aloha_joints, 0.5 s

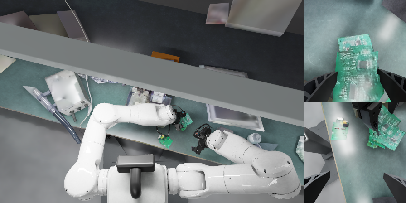R joints 87 -42 -141 -137 62 5 12, 191 -320 188, 17 26 -95, 84 -54 0, 89. L joints 14 -95 20 -78 -96 41 14, 327 -237 112, 7 -44 -89, -96 -27 6, 71. Camera 52 -47 1344, 31 -1 -95, -2 -100 1
[0.243, -1.655, 0.342, -1.353, -1.676, 0.713, 0.243, 0.80, 1.516, -0.740, -2.453, -2.399, 1.078, 0.085, 0.217, 0.99]

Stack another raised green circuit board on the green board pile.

[0.245, -1.666, 0.346, -1.338, -1.676, 0.710, 0.246, 0.62, 1.516, -0.740, -2.453, -2.399, 1.078, 0.085, 0.217, 1.00]
